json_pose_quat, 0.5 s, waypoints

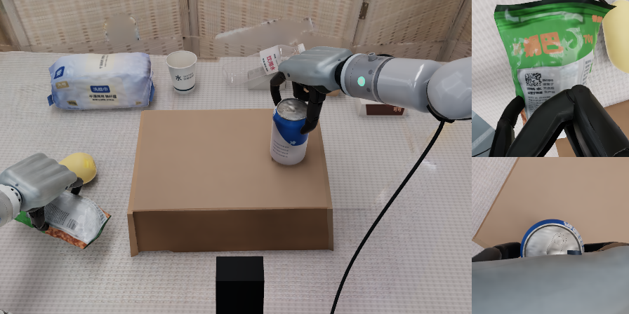R 440 -85 206, -18 29 -94, 86 52 0, 63, tips -2 94 126, -12 143 143, -18 80 87, -32 84 75, -49 86 65. L 338 321 64, -7 -16 -98, 92 -40 1, 54, tips 21 88 126, 42 133 145, 31 82 79, 47 86 69, 60 82 58. Camera -65 1 689, 65 1 -76, 2 -100 0
{"right": {"position": [0.440, -0.085, 0.206], "rotation": [0.150, -0.484, -0.858, -0.085], "gripper": 0.063, "thumb": [-0.002, 0.094, 0.126], "index": [-0.012, 0.143, 0.143], "middle": [-0.018, 0.080, 0.087], "ring": [-0.032, 0.084, 0.075], "little": [-0.049, 0.086, 0.065]}, "left": {"position": [0.338, 0.321, 0.064], "rotation": [0.050, 0.834, 0.544, -0.072], "gripper": 0.054, "thumb": [0.021, 0.088, 0.126], "index": [0.042, 0.133, 0.145], "middle": [0.031, 0.082, 0.079], "ring": [0.047, 0.086, 0.069], "little": [0.060, 0.082, 0.058]}}

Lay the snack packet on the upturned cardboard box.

{"right": {"rotation": [0.150, -0.480, -0.860, -0.084], "gripper": 0.084, "thumb": [-0.003, 0.089, 0.131], "index": [-0.012, 0.150, 0.143]}, "left": {"position": [0.342, 0.312, 0.093], "rotation": [0.049, 0.835, 0.543, -0.073], "gripper": 0.051, "thumb": [0.021, 0.088, 0.127], "index": [0.042, 0.134, 0.145]}}
